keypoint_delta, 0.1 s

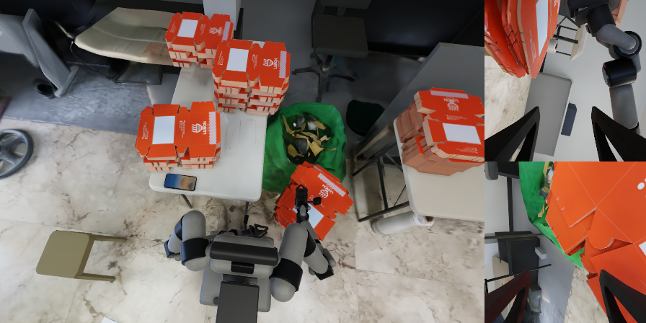R 381 1366 425, 18 56 81, 7 81 -58, 69. L 158 1348 188, 97 7 23, 2 -97 24, 51. Camera 1244, 2 91 41, 100 -2 0

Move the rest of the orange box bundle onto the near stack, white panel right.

R498508529496491505497501503 L500500500500496501500504499
